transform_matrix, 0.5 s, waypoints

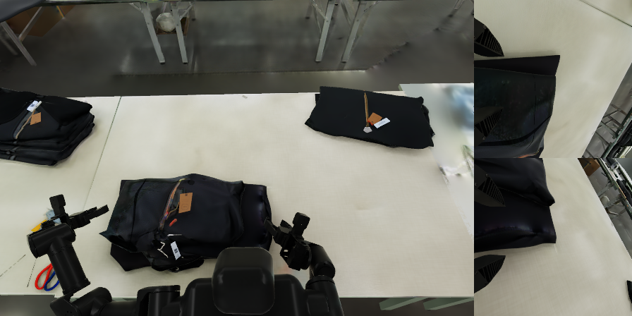R 365 -141 131, 78 24 -58, -7 -89 -46, 66. L 454 607 133, 69 -39 -61, -10 -89 45, 67. Camera -101 0 1277, 57 0 -82, -3 -100 -3
right matrix: 0.618 -0.068 0.783 0.365 -0.395 -0.888 0.235 -0.141 0.679 -0.455 -0.576 0.131; gripper: 0.066
left matrix: 0.720 -0.103 0.686 0.454 0.248 -0.885 -0.393 0.607 0.648 0.454 -0.612 0.133; gripper: 0.067

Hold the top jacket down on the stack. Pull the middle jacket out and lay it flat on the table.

right matrix: 0.619 -0.070 0.782 0.390 -0.397 -0.887 0.235 -0.142 0.678 -0.456 -0.577 0.091
left matrix: 0.721 -0.100 0.685 0.474 0.250 -0.886 -0.392 0.597 0.646 0.454 -0.614 0.098
